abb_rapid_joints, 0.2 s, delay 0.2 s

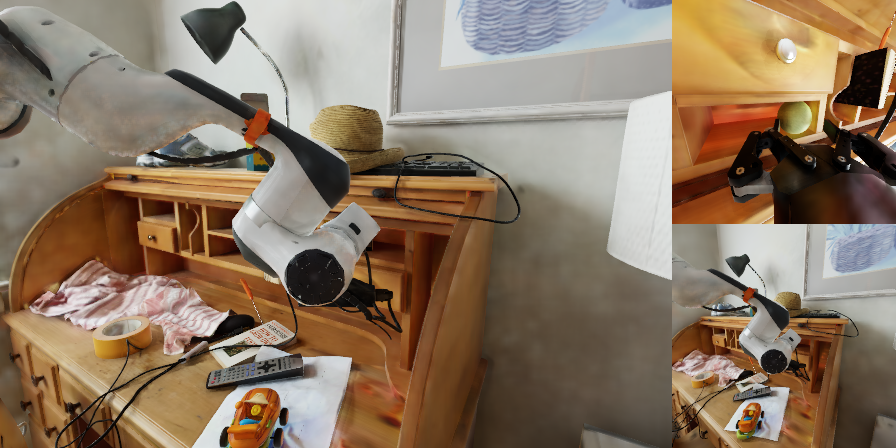R joints -13 44 -24 -88 115 103 -130, 789 -232 287, 83 55 -9, -55 84 -1, 80. Camera 236 -662 454, 77 61 -20, 62 -78 0
MoveAbsJ [-13.3,44.0,-23.8,-88.2,115.3,103.0,-129.7], vmax, fine, tool0;
g_MoveTo 79.8;

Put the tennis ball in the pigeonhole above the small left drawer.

MoveAbsJ [-12.6,46.9,-23.3,-83.9,116.3,106.1,-127.1], vmax, fine, tool0;
g_MoveTo 79.4;
